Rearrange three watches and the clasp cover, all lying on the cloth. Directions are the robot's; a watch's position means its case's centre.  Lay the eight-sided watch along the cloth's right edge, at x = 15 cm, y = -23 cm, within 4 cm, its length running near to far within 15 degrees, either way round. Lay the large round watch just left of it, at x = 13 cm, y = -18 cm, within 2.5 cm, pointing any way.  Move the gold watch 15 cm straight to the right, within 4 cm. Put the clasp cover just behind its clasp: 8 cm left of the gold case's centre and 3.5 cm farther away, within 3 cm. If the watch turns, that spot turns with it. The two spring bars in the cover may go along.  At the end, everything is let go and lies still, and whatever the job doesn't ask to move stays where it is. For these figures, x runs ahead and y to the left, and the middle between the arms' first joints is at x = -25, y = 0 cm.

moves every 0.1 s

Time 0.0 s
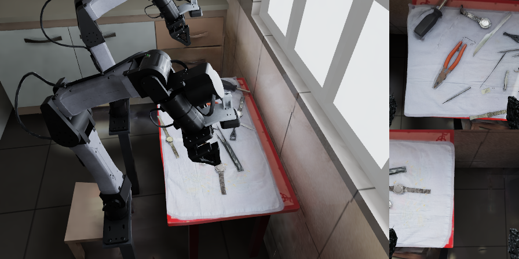C545 R514643376547588505515497401094 L496648514549587505516497401094

R502509507499494502463
R504517513498489503463
R506527521497482505481
R509531527497477505500
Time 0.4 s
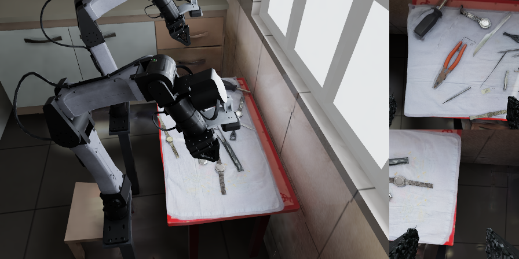C545 R513648379543590506521497402058 L496648514549587505516497401094

R512533529496474505500
R514534530496473505500
R514534531496472504500
R513534531496472503500
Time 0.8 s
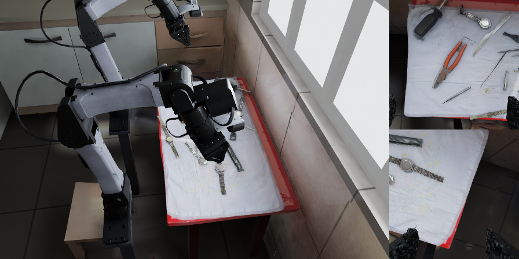C545 R517661388532594512547495412058 L496648514549587505516497401094

R512534531495471503500
R511534531495471503500
R511534531495471503500
R511535530494472503500
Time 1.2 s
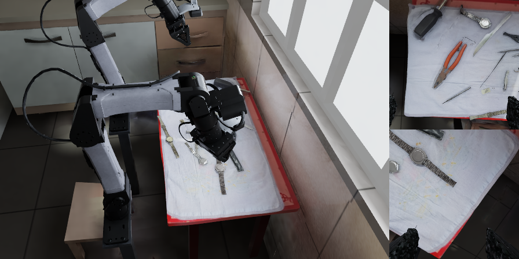C545 R520671397524596514570493429058 L496648514549587505516497401094

R510535530494472502500
R510537530493472502500
R509537528492472501500
R510537527491472501500
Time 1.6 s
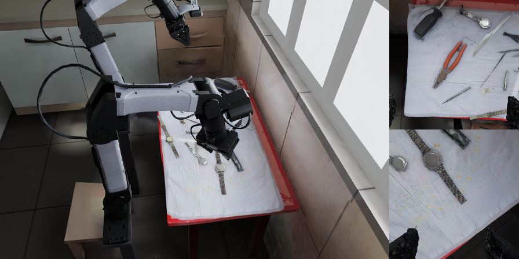C545 R523682407517597515587492451058 L496648514549587505516497401094

R510537526491472500500
R510538524490472500500
R509538523490473499500
R507535520491475499500
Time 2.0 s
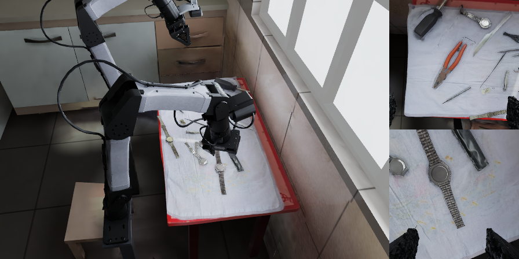C545 R526693416514598511596489476058 L496648514549587505516497401094

R506528515492479499500
R505523512493482499500
R504520509493485499500
R502519509494487500500
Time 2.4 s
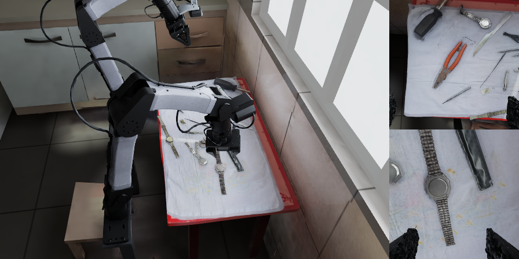C545 R528699420514599509599486493058 L496648514549587505516497401094

R501517507494488500500
R500516505495490501500
R499514503495492501500
R498513503495493502500
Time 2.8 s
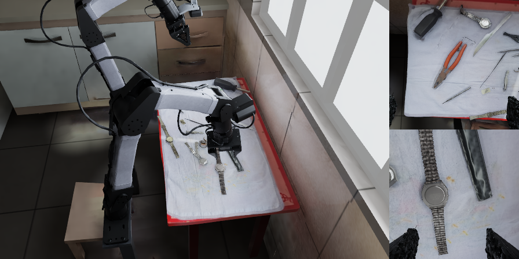C545 R530702423515599508599485501058 L496648514549587505516497401094

R498513504495493502500
R498514504495492502500
R499512504496493501500
R499508502496495501500
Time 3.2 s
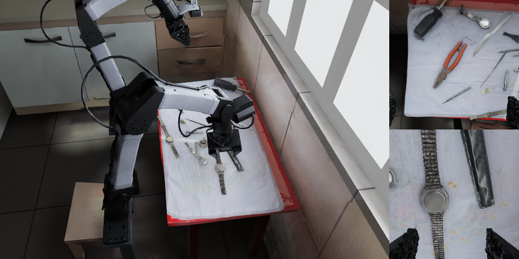C545 R530704424515599507599485506058 L496648514549587505516497401094

R498506500497496501500
R497506499497497502500
R497506499497497502500
R496506499497498502500
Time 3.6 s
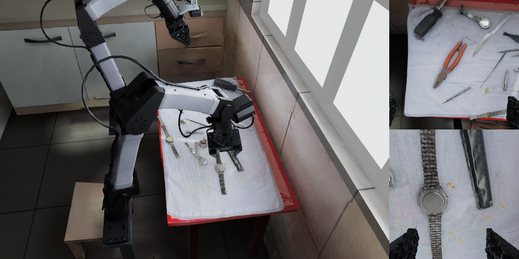C545 R530705424515599506598484508058 L496648514549587505516497401094

R497506499497498502500
R497504499
R497502499
hold
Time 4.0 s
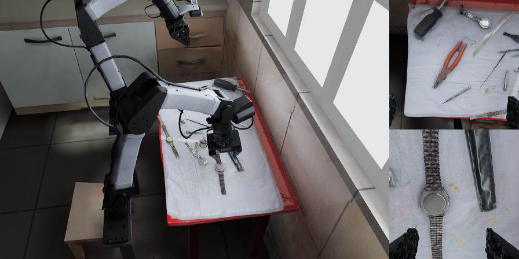C545 R530706424514599505598485509058 L496648514549587505516497401094

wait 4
R496510503499501504500
R493519505498501506500
R491525507497501507500
R493519506498501506500
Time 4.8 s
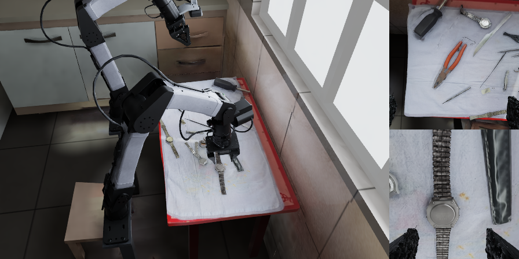C545 R528711425509600502599490511058 L496648514549587505516497401094

R496515503499502504500
R498512501499503504500
R499512500499503504500
R499512500499503504500
